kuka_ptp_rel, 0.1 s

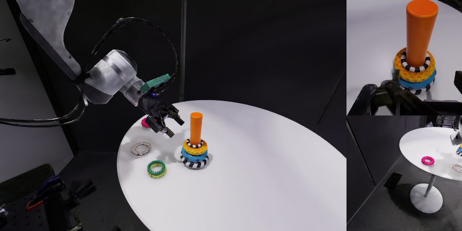R joints 4 19 3 -127 -78 124 -41, 575 -102 124, 26 -78 -57, -95 -32 1, 81. Camera 252 -417 428, 60 64 -48, 72 -69 -2

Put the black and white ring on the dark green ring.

PTP_REL {A1 0.01, A2 -0.04, A3 0.00, A4 -0.05, A5 -0.09, A6 -0.03, A7 0.10}
GRIP(81.1)
